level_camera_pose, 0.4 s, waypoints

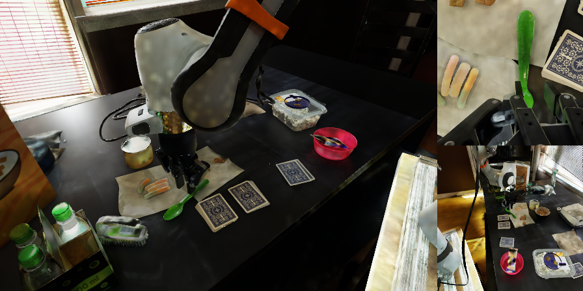R -90 424 411, 2 100 0, 83 -1 -56, 30. Camera 486, -2 60 80, 100 3 0
R477606353502600500583499444030

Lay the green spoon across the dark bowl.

R475614353500600500583500444029
